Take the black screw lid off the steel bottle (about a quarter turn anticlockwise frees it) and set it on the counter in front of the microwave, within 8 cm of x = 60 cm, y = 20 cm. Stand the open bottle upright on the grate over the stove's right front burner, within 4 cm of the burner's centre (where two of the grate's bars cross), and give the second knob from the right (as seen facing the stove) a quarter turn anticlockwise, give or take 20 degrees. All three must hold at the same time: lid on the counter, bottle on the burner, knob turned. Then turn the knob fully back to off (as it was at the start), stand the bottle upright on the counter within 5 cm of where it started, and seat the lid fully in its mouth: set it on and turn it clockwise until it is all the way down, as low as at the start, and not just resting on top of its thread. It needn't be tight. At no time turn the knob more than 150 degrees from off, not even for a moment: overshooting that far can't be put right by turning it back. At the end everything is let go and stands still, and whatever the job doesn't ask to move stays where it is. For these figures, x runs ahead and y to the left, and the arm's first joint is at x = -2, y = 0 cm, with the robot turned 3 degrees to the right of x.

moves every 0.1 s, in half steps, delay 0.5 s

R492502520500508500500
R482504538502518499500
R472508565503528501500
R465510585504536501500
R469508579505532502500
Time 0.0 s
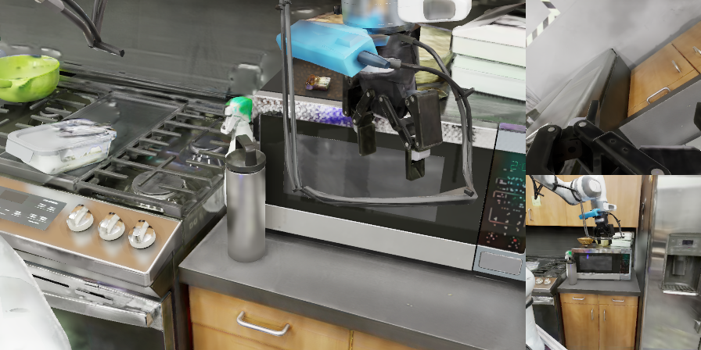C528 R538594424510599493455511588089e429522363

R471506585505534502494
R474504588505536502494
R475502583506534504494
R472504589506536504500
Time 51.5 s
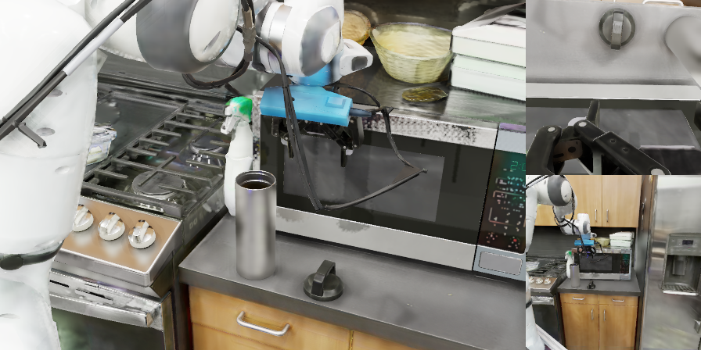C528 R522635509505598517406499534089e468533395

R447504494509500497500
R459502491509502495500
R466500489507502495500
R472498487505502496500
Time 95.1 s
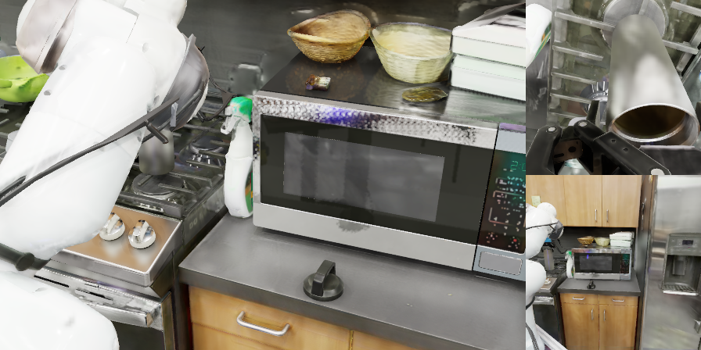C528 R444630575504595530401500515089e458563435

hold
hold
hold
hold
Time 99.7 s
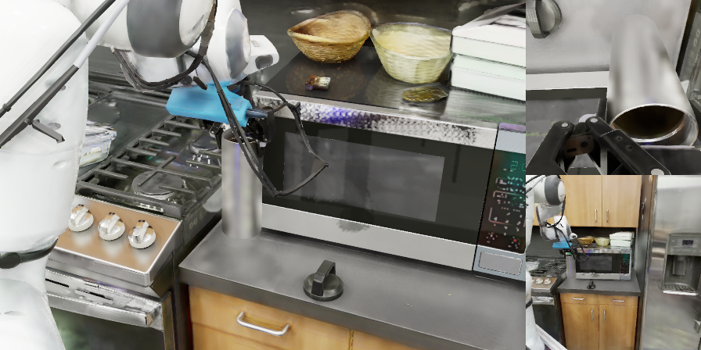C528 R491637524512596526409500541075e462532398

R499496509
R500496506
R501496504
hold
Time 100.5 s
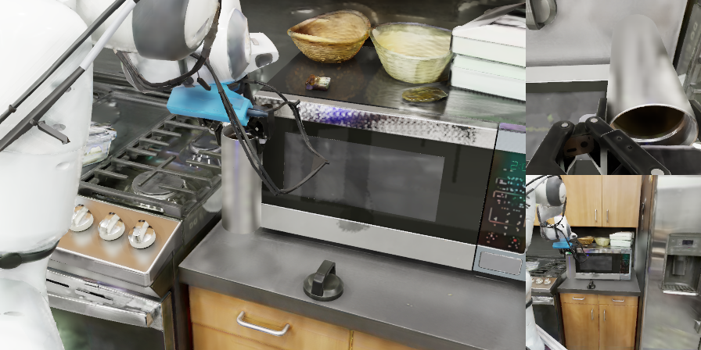C528 R491636526512595529408499540075e463532398

R499518498
R499536498
R499558498
R497570499
R498560501
R494556502
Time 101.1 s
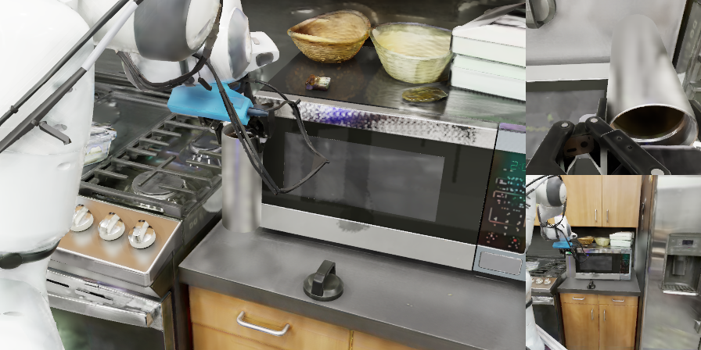C528 R491636527512595529408499540075e464532398

R494546500
R494534500
R493530498
R495526498
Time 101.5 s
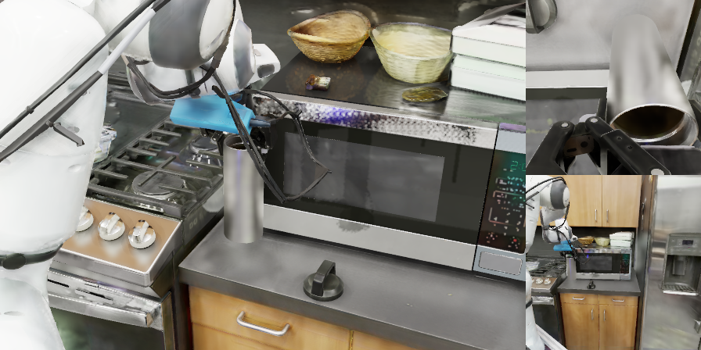C528 R492642526511595527408500539075e467534400

R495526498
R494526496
R494526496
R494524496
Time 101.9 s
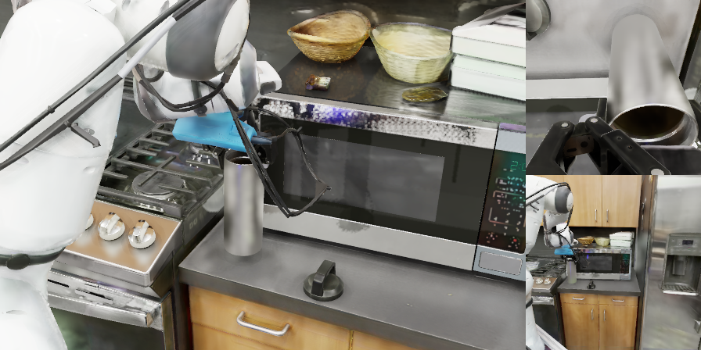C528 R492649527511596527408499539075e470537403

R494524496
R494518496
R494512496
R494506496
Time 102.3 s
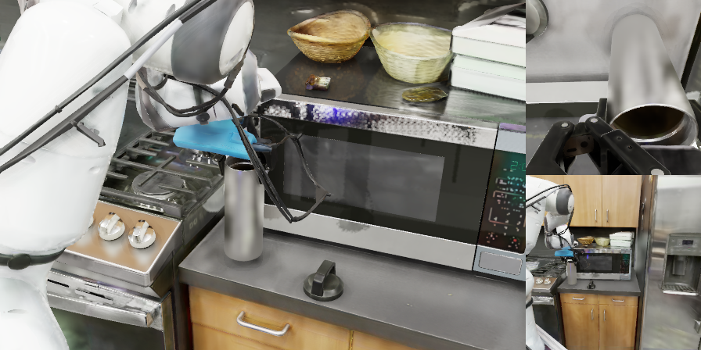C528 R492652527511596527408499539075e471538404

R494504496
R494502494501502497514
R495500491499502498514
R496500489497502499514
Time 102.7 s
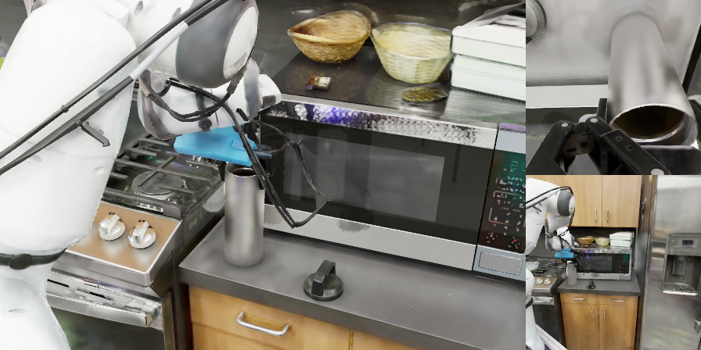C528 R492655527511596527408499539075e472539405

R498500488497502499510
R502498487
R504496488
R503496490
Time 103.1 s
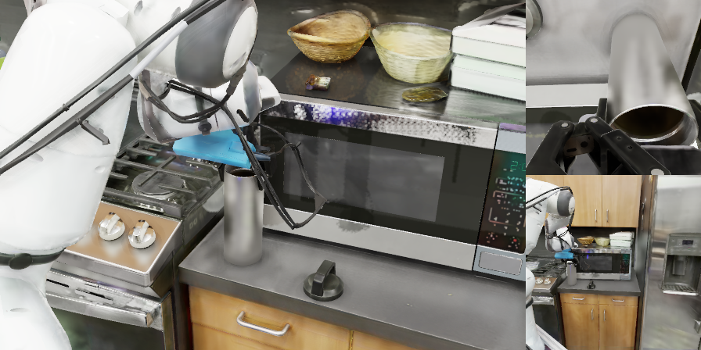C528 R491655528511595529408499539077e472540406

R501496496
hold
hold
hold
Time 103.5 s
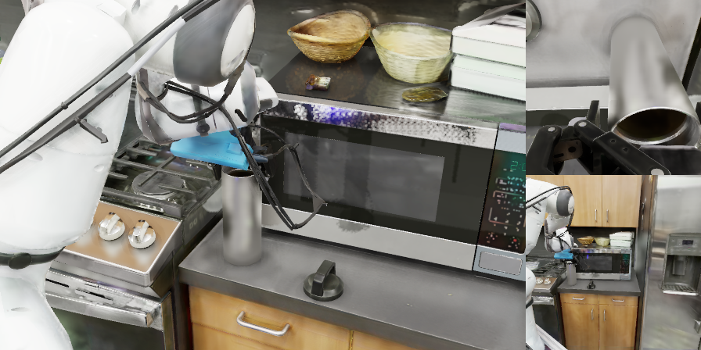C528 R491656527511595528408499540089e471539406

hold
hold
hold
hold
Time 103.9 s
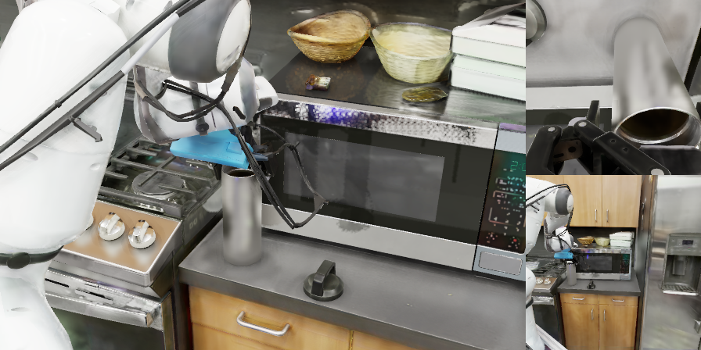C528 R491655526512595528408500540089e470538405

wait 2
R494488502
R491472503
R489442500
R490414497
R500398489
R509394484501494496500
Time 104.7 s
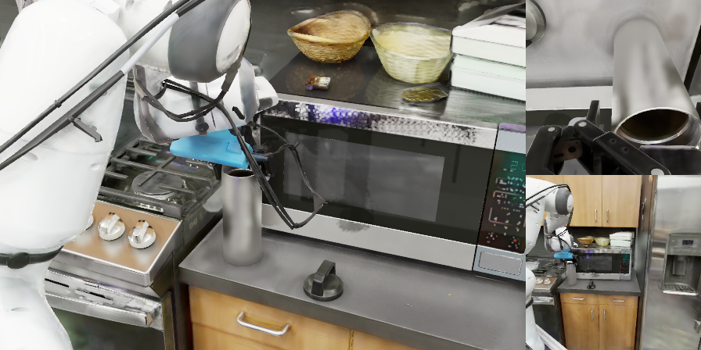C528 R491655526512595528409500541089e470538405

R533414473497494497500
R550438463493494498500
R571468455490496501491
R584486455489496504491
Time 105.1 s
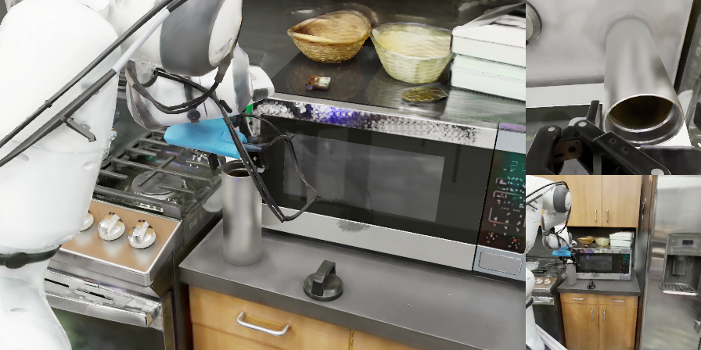C528 R489649526511595528409498542089e468536403

R580496463489494506492
R582498467487494507493
R581498471488494508494
R584500474488494508493
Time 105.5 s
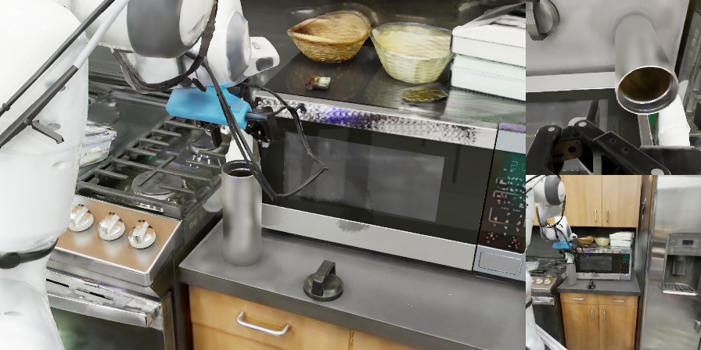C528 R492637523511596526409499542089e463531397

R589506477489494510493
R593512480488494513494
R591516482488494515494
R587532488490494514495
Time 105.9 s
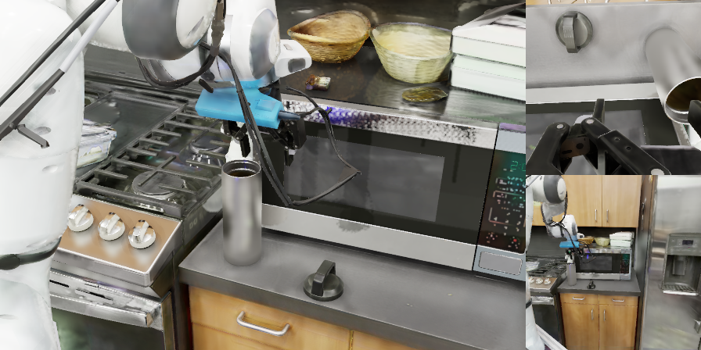C528 R504637514510598518410501543077e464531395

R586544491490494514500
R565568498490494512491
R549586506489494510500
R533598516492494507495
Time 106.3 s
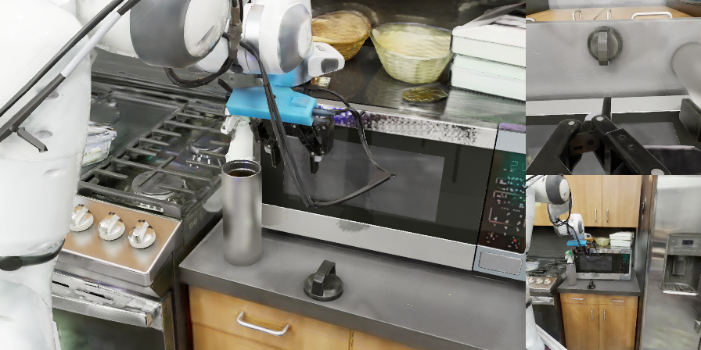C528 R515636507509599511410503543068e467532394

R524600521495494504500
R521590524496494501500e545552541
R522572526e534544535
R524558525
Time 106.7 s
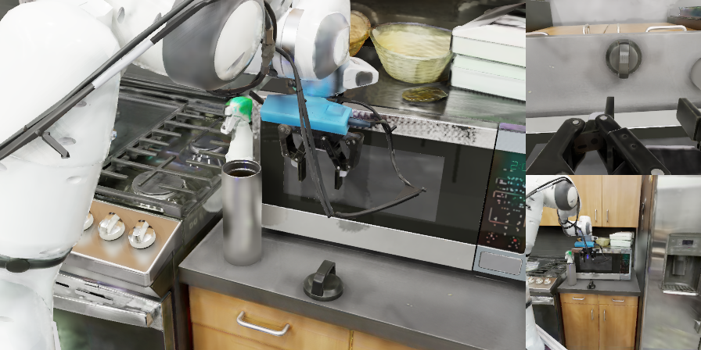C528 R525642501502600503410500543061e475536395

R524548525
R525542523
R524540521
R523538522
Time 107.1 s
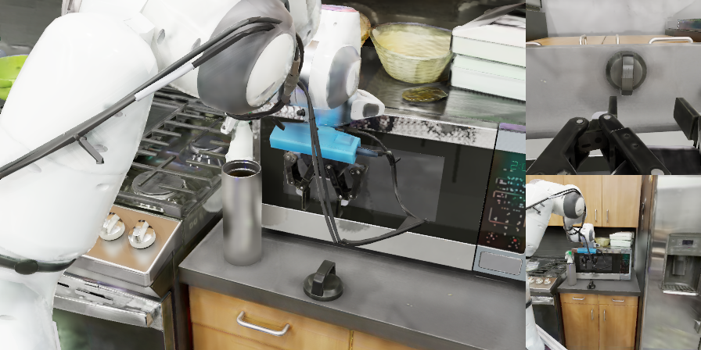C528 R526655500497600499409498542058e481542399

R523538522
R521538522
R521538522
R520534520
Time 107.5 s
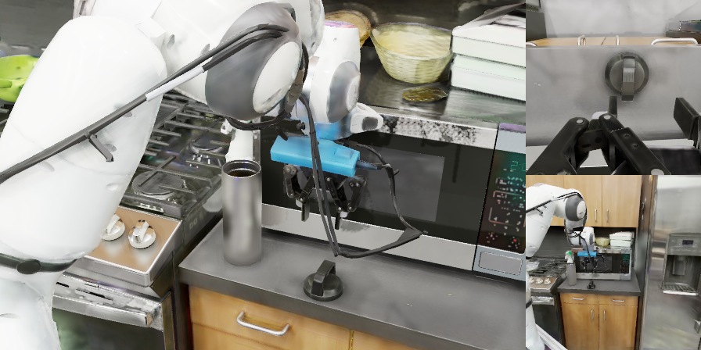C528 R526660500497600498409498541058e483544401

R520528520
R522522520
R522518520
R522518520
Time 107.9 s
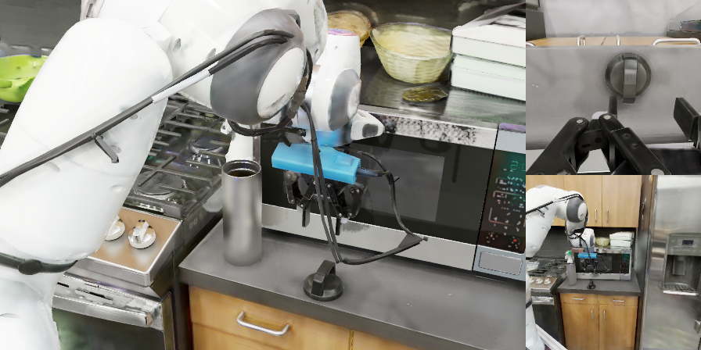C528 R526663501497600499409498541058e484545402

R517516517
R512514515
R505508509
R504502505
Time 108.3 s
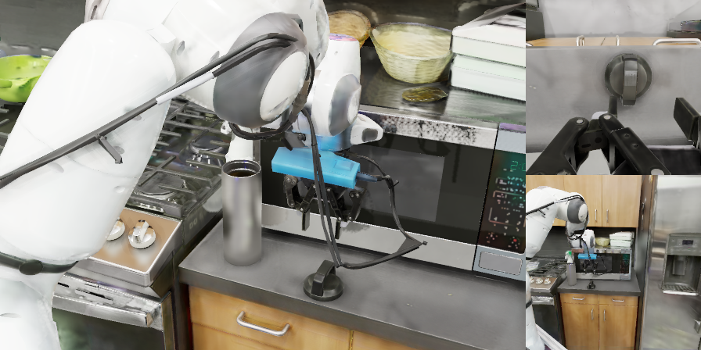C528 R527665501497600499409498541058e485546403

R500496500
R499494498
R499494496
R498496494
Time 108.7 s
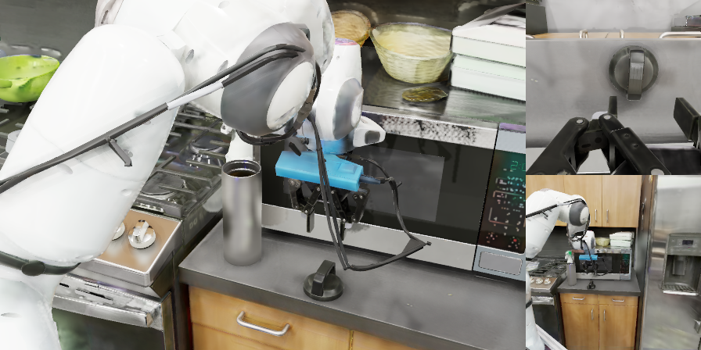C528 R529667503499600499408499540058e486548403

R498496494
R498496494
R498496494
R498496494
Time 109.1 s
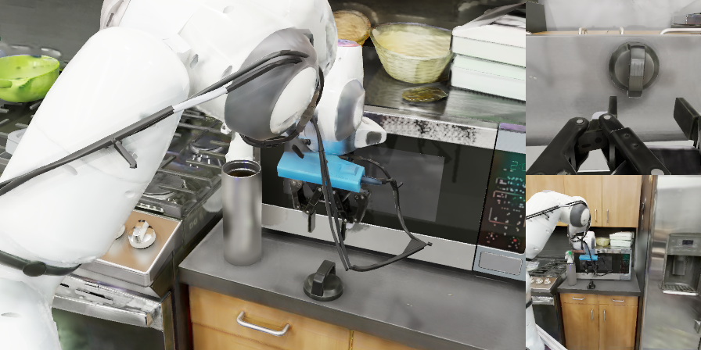C528 R529668504499600500408499540058e487549404

R498496494
R498496494
R498496494
R498496494
R498496494
R498496494
R497498492
R495500493
R496500495
R499500496
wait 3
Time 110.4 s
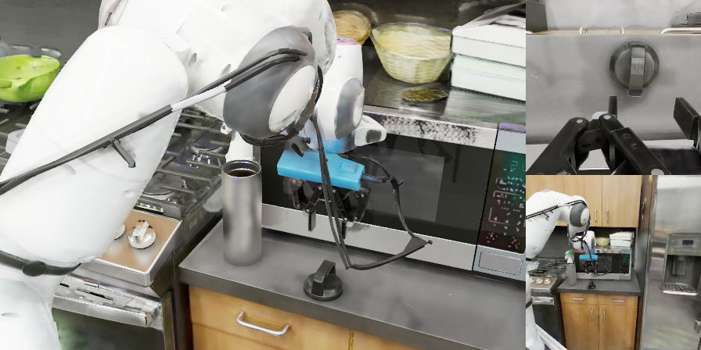C528 R529667504499600500408499540058e487549404

R499516498
R500530494
R500552494
R501570496
R499580504
R498582511504502501500
R498570518
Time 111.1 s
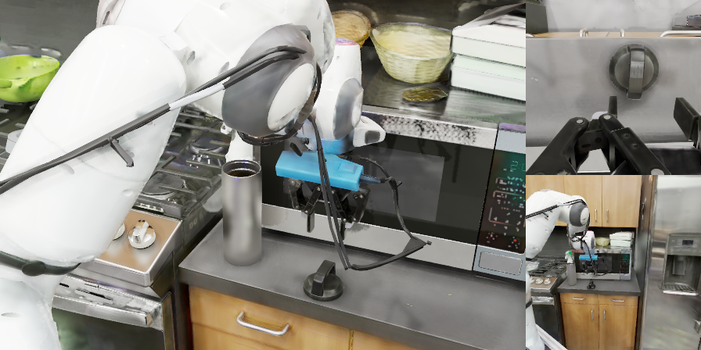C528 R529668503499600499408500540058e487549404

R499562522
R502552523
R504548524
R504544524
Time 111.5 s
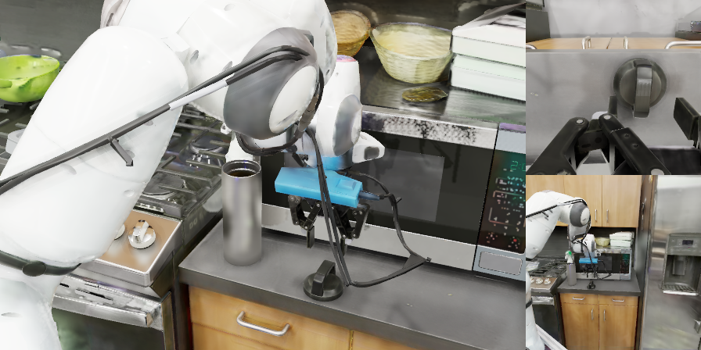C528 R529673499500600498409501541058e487549404

R504540524
R503538527
R503540527
R503540527
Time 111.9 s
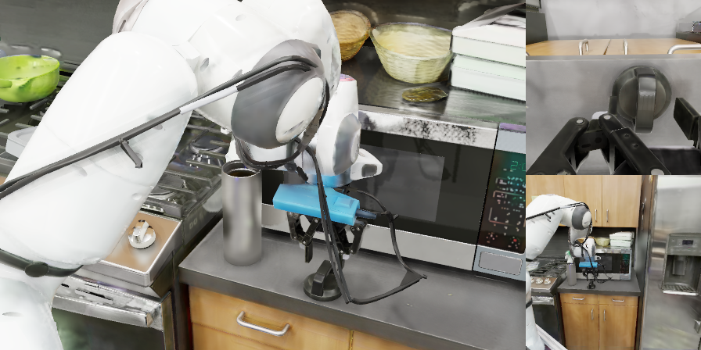C528 R528681498499600498409500542058e489552405

R505536526
R505532526
R506526528
R506524528504498501491
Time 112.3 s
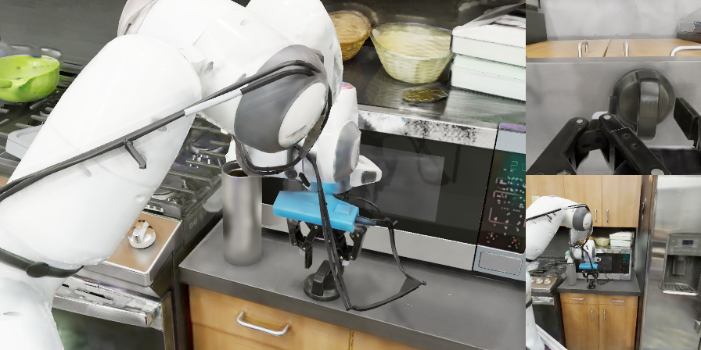C528 R528684498499600498409500542058e490554406

R506522528504498501491
R506522528504498501491
R507522525
R507518519
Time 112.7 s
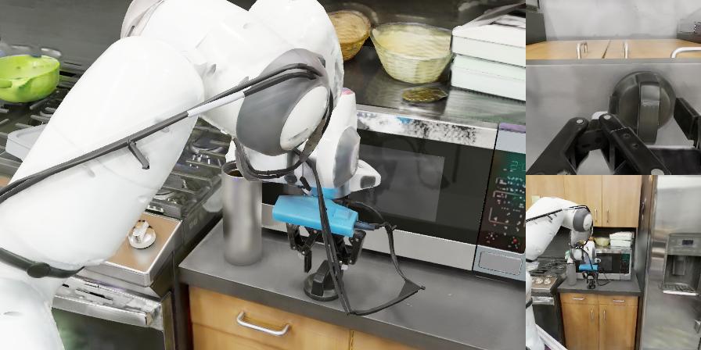C528 R528686498499600498409500541058e490554407

R504510511
R504502505
R502496499
R499492498
